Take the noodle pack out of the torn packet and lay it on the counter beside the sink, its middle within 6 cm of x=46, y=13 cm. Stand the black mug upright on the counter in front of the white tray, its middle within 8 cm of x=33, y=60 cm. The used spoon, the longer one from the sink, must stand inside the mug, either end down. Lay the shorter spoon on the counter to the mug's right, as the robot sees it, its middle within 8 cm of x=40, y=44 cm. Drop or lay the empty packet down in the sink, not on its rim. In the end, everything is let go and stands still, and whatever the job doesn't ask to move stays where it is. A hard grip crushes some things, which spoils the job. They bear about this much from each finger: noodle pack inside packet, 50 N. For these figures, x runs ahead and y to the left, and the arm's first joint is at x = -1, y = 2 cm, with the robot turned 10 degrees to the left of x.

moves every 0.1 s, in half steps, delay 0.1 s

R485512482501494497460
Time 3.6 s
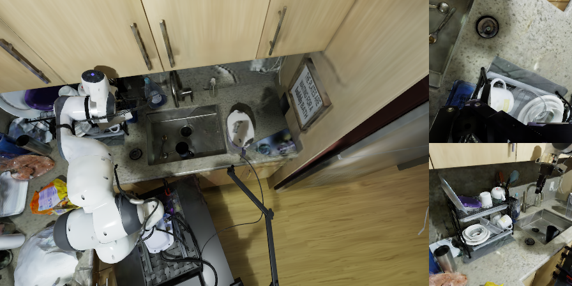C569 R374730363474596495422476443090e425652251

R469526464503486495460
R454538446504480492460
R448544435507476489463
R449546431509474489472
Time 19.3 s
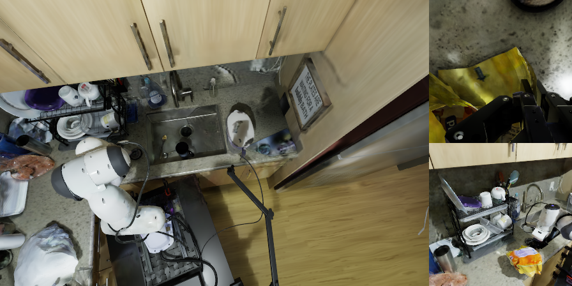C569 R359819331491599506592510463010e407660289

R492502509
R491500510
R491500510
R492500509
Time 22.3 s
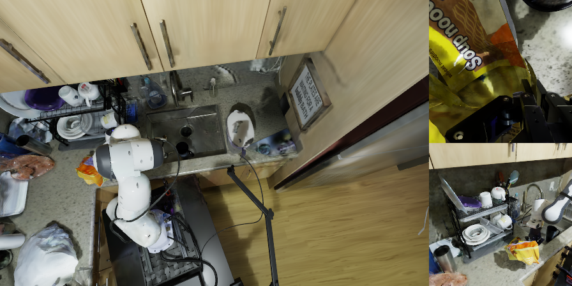C569 R357818333478593472591510460009e431669303

R499494466491498499491
R504496467492498496491
R509498470494498496491
R509498470494498496491
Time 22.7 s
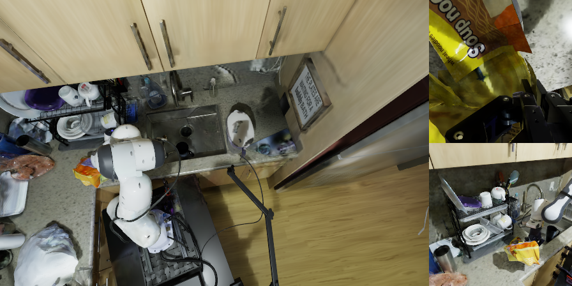C569 R355817330476592470591510459009e432669303

R509498470494498496491
R509498471494498496491
R513500475496498495491
R514502480496496495491
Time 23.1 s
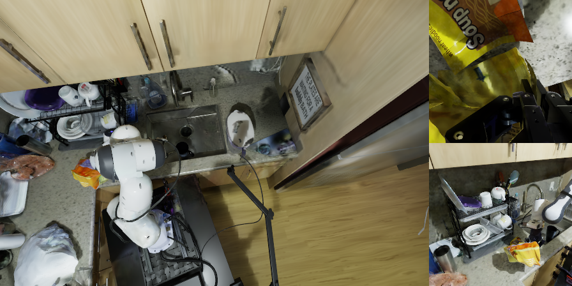C569 R354816328475592469591510459009e432669303

R516502484496496495491
R514502487496498495491
R514502487496498495491
R514502485498498494491
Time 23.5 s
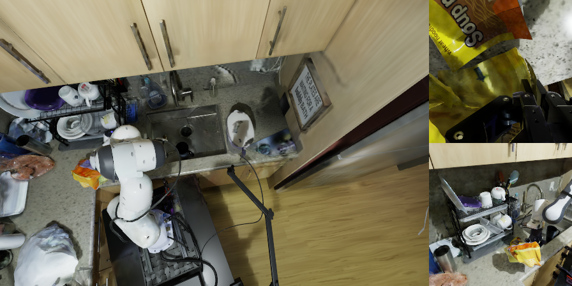C569 R354816327476592468591510459009e432669302

R511502488
R510500492
R509500497
R507498502
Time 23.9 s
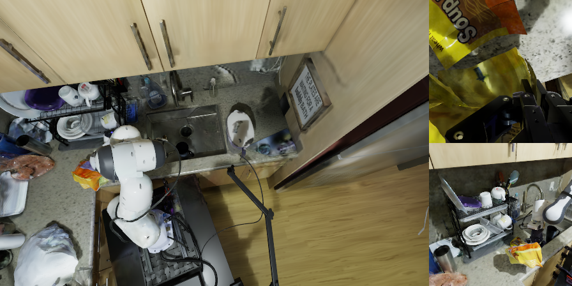C569 R355816325477591467591508460009e432669302

R505498503
hold
hold
hold
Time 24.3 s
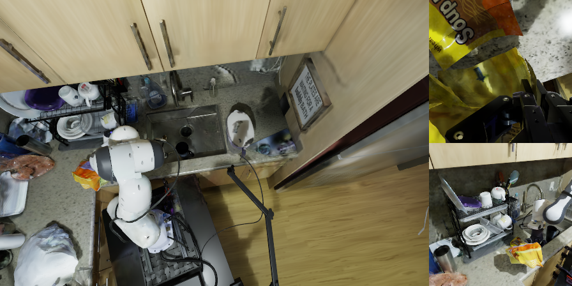C569 R356816326478592467591508460009e431668301

hold
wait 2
R493482485498502501491
R488462472
R498422482492510503491
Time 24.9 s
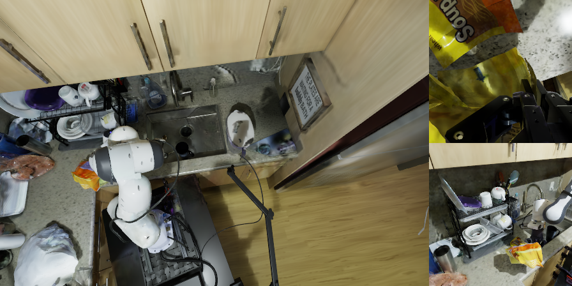C569 R355815325477592467591508459009e432667299

R513392500490516501491
R548412530496520499491
R572444550501522497491
R584472556506522498491
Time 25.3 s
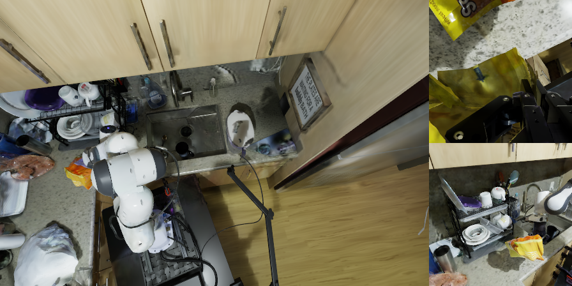C569 R358801325475590465587505451009e436662288

R584488554506520498491
R582494557508518499491
R582500561512516498491
R561498549512510498491
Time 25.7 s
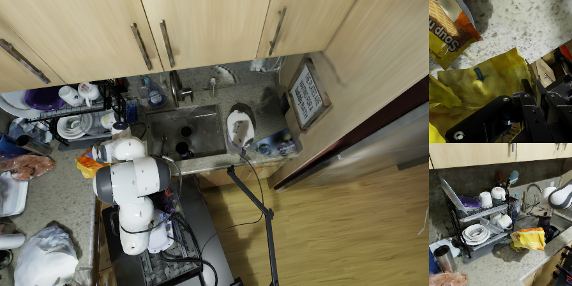C569 R369800330472591468581505442009e440660282

R560500552512510498491
R565500556513512496491
R577502565515514495491
R562502559516512497491
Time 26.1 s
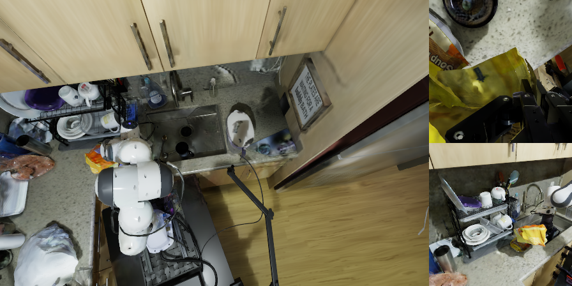C569 R381801335472592473576504435009e442660279

R565502562516512497491
R571502565516514497491
R581504572517516494491
R566500564515512495491
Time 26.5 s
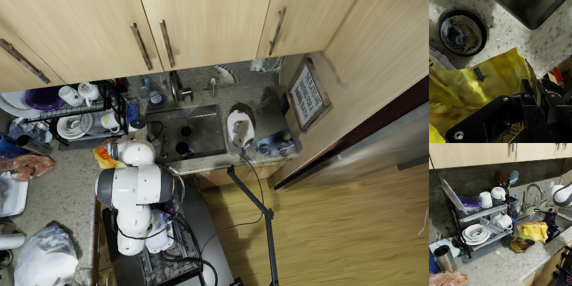C569 R389802340473594478572504430009e443659277

R571500565515512495491
R576500567515514493491
R586502574516518492491
R571498565515514493491
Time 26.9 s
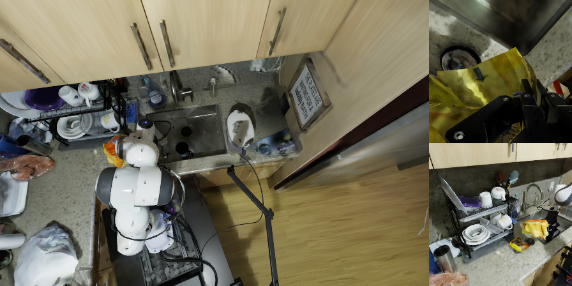C569 R399804346474595483566505425009e443659277

R572500562514516491491
R576500563513518489491
R586502568514522487491
R569500559511518490491
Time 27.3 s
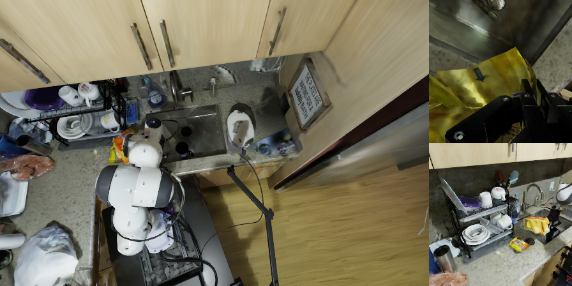C569 R410805351476596489559505419009e442659277

R569500559511520488491
R572502562512524485491
R583504565511528484491
R562502553510522486491
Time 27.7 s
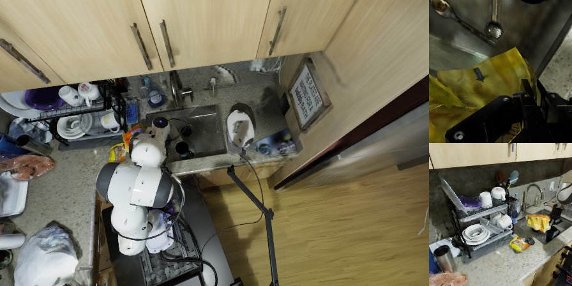C569 R421806357480598495550506414009e442659278

R566502552508524487491
R571504554509528484491
R580506555509530482491
R584508556509532482491
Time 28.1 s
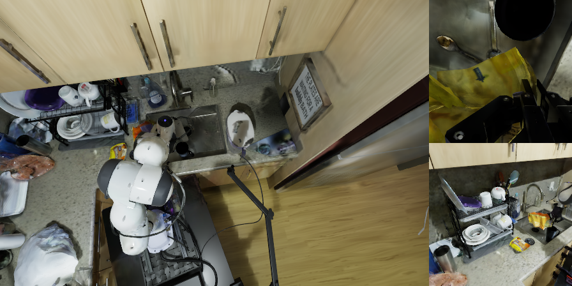C569 R432807363486599500539505408009e442660280

R586510555509534482491
R584510554509534484491
R581514553508534485491
R581518553508534487491
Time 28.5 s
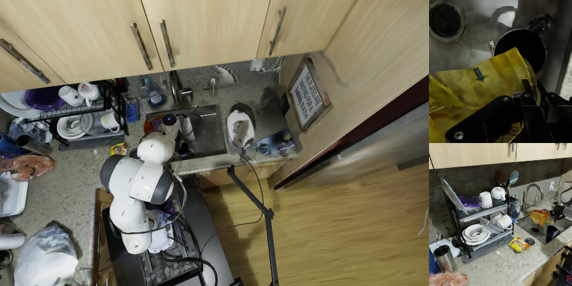C569 R445807369496600504524505403009e442661283

R577522552508534487491
R579528551507534489491
R578534550507534489491
R577536548507534489491
